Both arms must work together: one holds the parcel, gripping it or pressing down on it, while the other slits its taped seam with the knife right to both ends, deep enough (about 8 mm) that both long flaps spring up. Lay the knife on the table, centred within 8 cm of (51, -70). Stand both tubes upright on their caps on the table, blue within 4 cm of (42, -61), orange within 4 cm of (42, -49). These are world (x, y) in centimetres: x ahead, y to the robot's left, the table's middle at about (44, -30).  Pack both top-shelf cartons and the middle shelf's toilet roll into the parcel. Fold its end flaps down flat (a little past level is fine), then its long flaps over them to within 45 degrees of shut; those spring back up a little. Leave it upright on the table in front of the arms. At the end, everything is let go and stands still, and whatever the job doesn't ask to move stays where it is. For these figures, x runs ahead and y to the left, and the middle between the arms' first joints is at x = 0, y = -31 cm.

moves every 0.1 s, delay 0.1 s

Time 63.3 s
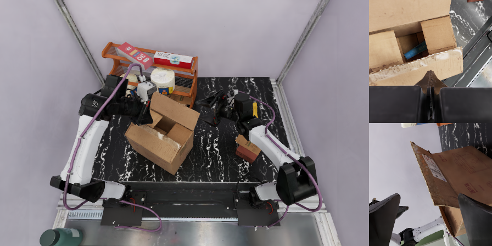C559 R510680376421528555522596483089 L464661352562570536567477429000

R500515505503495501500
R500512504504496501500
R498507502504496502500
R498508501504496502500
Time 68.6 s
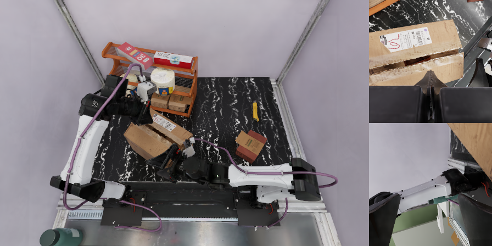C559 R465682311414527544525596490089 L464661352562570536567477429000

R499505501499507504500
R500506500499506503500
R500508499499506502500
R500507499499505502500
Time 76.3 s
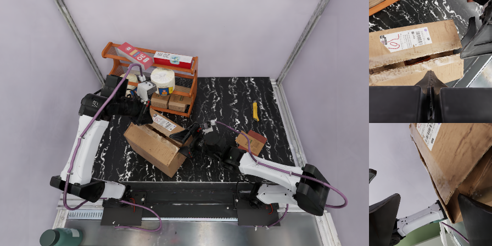C559 R484686339421529554524596484089 L464661352562570536567477429000

R494484503503500504500
R494485503503500504500
R494485503503500504500
R495486502502499504500
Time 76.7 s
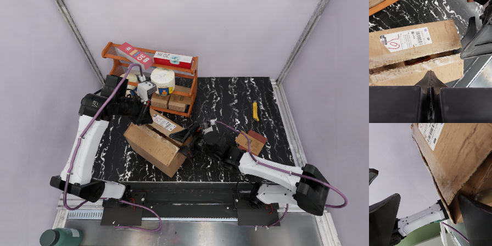C559 R483685340421528554523596485089 L464661352562570536567477429000

R497490501502499503500
R498494500
hold
hold
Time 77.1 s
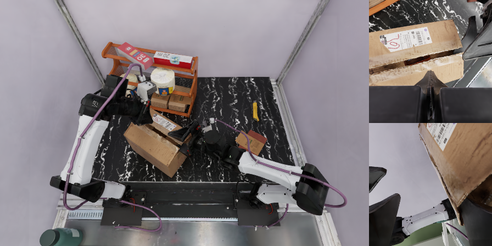C559 R482682340420525555521597486089 L464661352562570536567477429000

hold
R504491504500502500500
R507482508
R515478519500506500500
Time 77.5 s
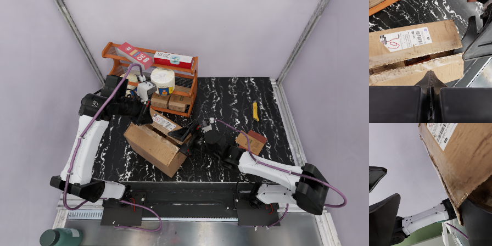C559 R482681340420524555520597487089 L464661352562570536567477429000

R523478528499508500500
R521490520499507498500
R521489517498505497500
R519485515497504496500
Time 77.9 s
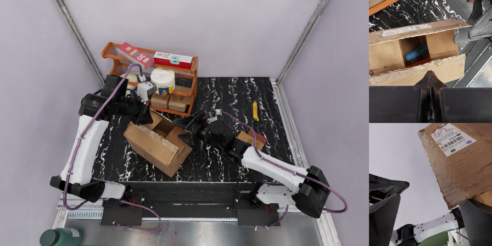C559 R487673350424521562516598487089 L464661352562570536567477429000

R524482522498503497500
R528482528498502497500
R521496518497500496500
R518508516496496495500
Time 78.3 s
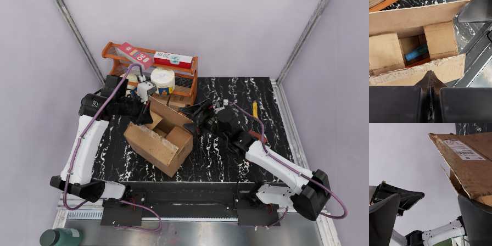C559 R495663361428519567515598488089 L464661352562570536567477429000

R517517518496494495500
R513520514495494496500
R516523518496495496500
R514525515497493497500
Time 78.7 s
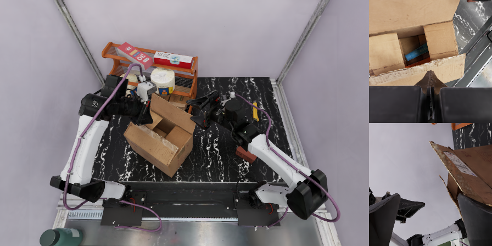C559 R501665367428522566517598486089 L464661352562570536567477429000

R509522510498493498500
R511530513498493498500
R508535509498492499500
R505533504498492499500
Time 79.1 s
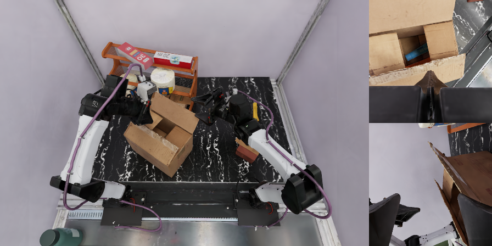C559 R505669373426522563518597487089 L464661352562570536567477429000

R505540502497493498500
R502538498498493499500
R502536497498493499500
R502533497498494499500
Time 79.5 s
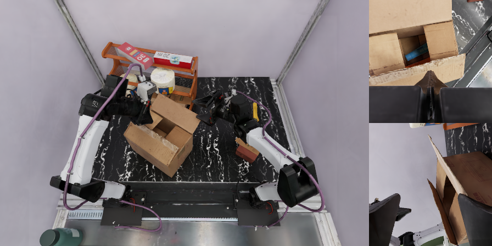C559 R506677376423523559519597487089 L464661352562570536567477429000

R501528495498495499500
R499524493498495499500
R499524492498496499500
R500524493497497499500
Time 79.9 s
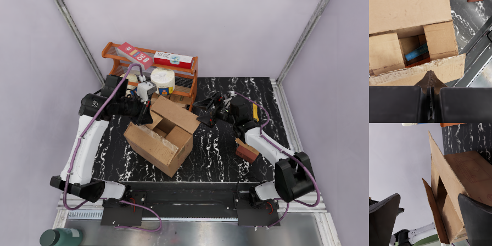C559 R506682377420522556520597489089 L464661352562570536567477429000

R501526493496497499500
R501525493496497499500
R501525493496497499500
R501523493496498499500
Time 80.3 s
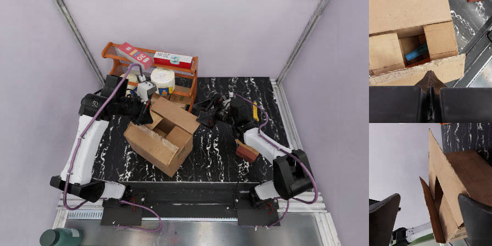C559 R506685376419522554520598490089 L464661352562570536567477429000

R501520493496498499500
R501517493496499499500
R501516493496499498500
R502516493496499498500
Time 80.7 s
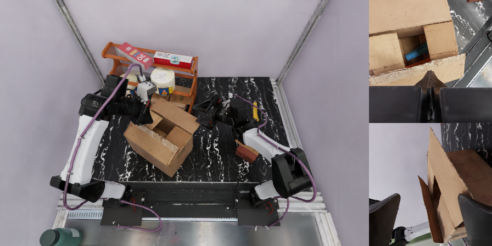C559 R506686376418521554519598491089 L464661352562570536567477429000

R502517493496499498500
R502515494496499498500
R501509496497500499500
R500504498
